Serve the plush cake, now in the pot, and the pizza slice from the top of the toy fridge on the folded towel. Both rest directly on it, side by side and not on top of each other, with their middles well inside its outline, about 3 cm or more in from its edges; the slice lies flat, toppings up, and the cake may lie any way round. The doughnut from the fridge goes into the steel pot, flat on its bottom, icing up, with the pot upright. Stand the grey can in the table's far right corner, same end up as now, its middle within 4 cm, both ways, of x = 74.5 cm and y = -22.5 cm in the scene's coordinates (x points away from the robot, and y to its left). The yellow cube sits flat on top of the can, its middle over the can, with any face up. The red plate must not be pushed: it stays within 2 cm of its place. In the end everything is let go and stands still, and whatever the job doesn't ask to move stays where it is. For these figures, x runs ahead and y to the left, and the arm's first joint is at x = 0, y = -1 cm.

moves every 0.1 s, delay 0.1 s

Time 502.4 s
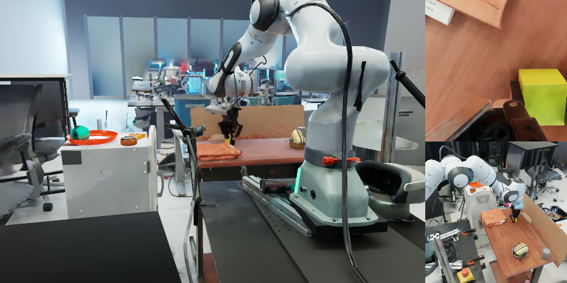C514 R520592611500600499432501573029e556463517

R501488500500499500490
R503476501
R519464505500495500490
R535457509500492500490
R558459514500488501490
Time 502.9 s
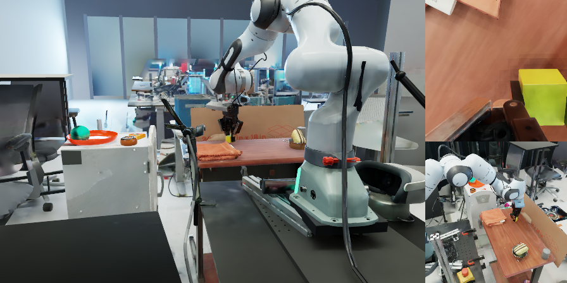C514 R521586613501600499431501572029e558462517

R573465518500485501490
R581474518500482501490
R582480518499480502490
R578483518499479502490
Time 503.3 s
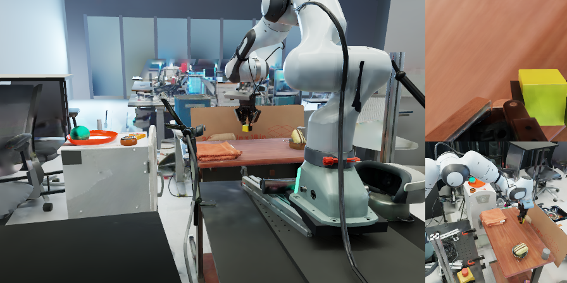C514 R544576620502600500422501563029e566457515

R575483520499478502490
R573483522500477502490
R573483524500477502490
R573485526500478502490
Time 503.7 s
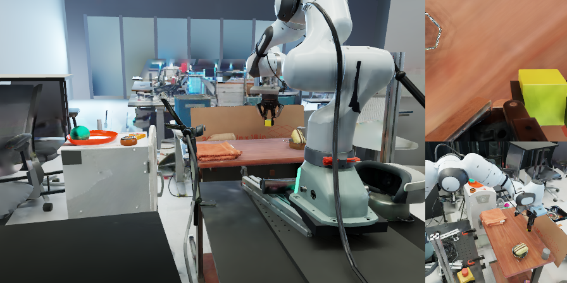C514 R570570625502600499411502546029e577457516

R574488529500478502490
R574494533500480502490
R575499536500481502490
R562512533501485502490
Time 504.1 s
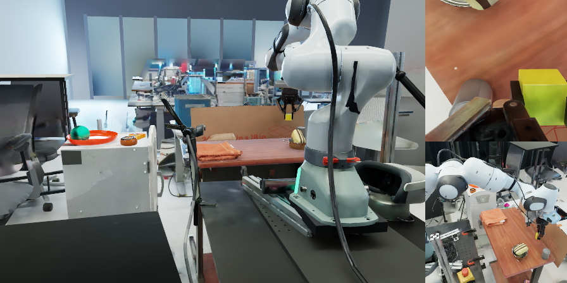C514 R594565631501600499404502529029e586461517

R549523530501487502490
R528529522501491501490
R512529517501493501490
R503524511502495501490
